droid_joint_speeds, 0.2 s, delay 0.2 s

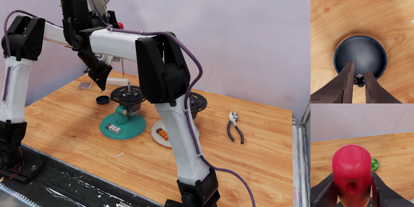R joints 67 115 109 7 83 -2, 343 68 371, 96 -27 -1, -27 -96 0, 28. L joints -4 118 92 -36 15 24, 475 242 76, 42 -29 -86, -53 -85 2, 10. Camera -369 -308 585, 81 28 -52, 33 -94 1

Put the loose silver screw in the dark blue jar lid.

[0.00, 0.00, 0.00, 0.00, 0.00, 0.00, 1.00, 0.01, -0.01, -0.02, 0.03, -0.01, 0.01, 0.95]
